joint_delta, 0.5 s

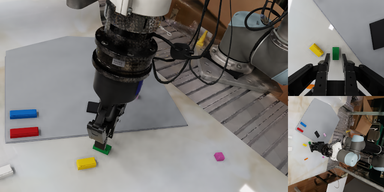R joints -6 -75 99 -114 -90 58, 570 54 36, 0 1 -100, -88 -47 0, 29. Camera 833 290 427, -65 -45 -61, -70 67 25

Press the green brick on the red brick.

R500506506490500500499
